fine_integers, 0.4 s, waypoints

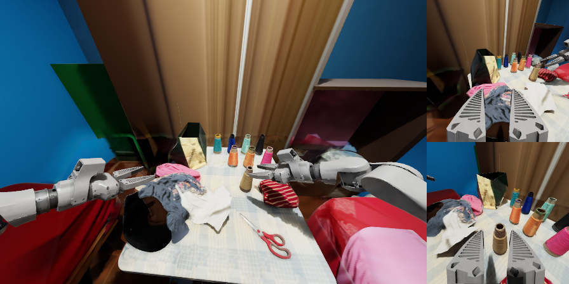R 473 -199 188, 57 57 -59, 70 -72 -2, 76. L 403 313 259, 73 -50 -46, -57 -82 0, 76. Base. Camera 45 26 658, 83 -1 -56, -2 -100 0
47331,-19934,18835,-23364,-9395,-11829,7589,40290,31343,25908,23362,-7278,14263,7616,0,0,0

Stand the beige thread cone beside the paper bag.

50481,-17390,15364,-23410,-9444,-11934,6899,40319,31438,25844,23417,-7202,14282,7728,-1,0,10
